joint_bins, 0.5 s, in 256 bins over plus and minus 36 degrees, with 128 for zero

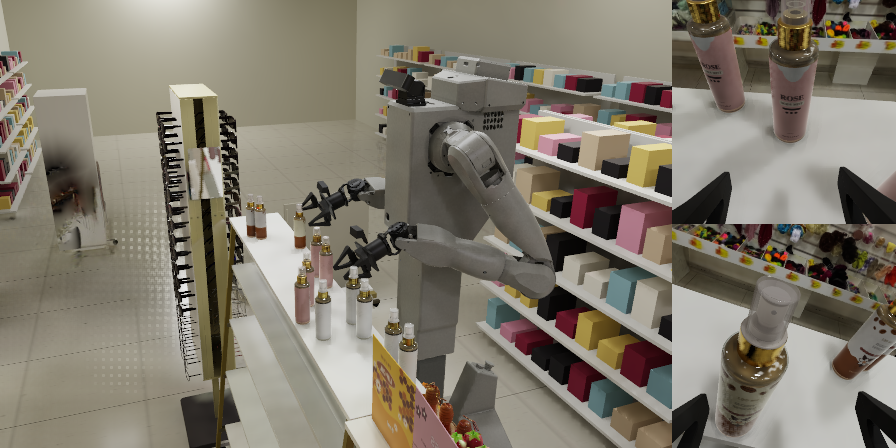R joints 41 -16 -4 148 3 -38 1, 369 -247 109, 93 2 -36, 13 -95 30, 89. L joints -31 18 -12 -143 23 38 -34, 398 200 88, 92 8 -39, 10 -100 1, 65. Camera 959 1704 822, -32 -88 -34, -94 34 0

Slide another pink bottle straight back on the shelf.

128 128 128 128 128 128 128 253 125 152 106 121 126 128 145 191
